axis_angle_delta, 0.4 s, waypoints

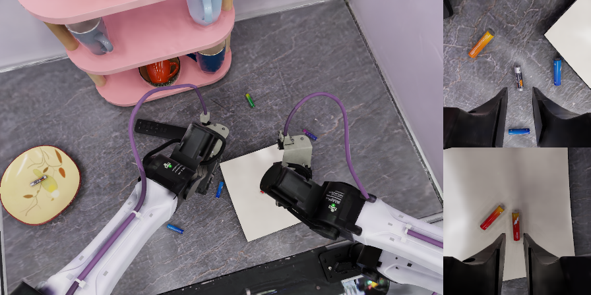R 211 -162 62, 51 -6 -86, -13 -99 0, 20. L 287 31 58, 25 -23 -94, -65 -76 1, 29. Camera 155 13 746, 27 -8 -96, -26 -97 1

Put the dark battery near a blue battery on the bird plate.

right position: 0.0 0.0 0.0; gripper: 2.0
left position: -0.1 0.2 -1.7; rotation: -0.03 -0.03 1.00 4.2; gripper: 3.0
